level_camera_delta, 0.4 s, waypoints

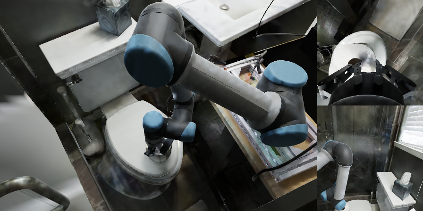R -18 1007 418, 1 100 4, -49 3 -87, 38. Camera 1162, 0 84 55, 100 0 0

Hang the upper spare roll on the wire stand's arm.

R501494499501500500463
